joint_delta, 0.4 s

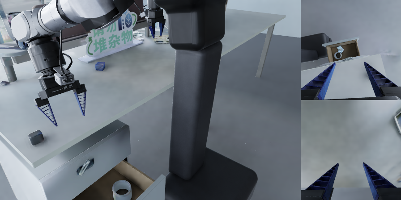R joints -57 -62 55 -95 -76 84 -49, 366 -270 371, 0 -1 -100, 5 -100 1, 71. L joints 22 69 7 -99 66 96 -78, 61 537 339, -48 9 -87, 19 98 -1, 85. Camera -506 823 754, 55 -66 -51, -76 -65 0

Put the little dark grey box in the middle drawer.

R500500500500500500500501 L345532414678513502588501
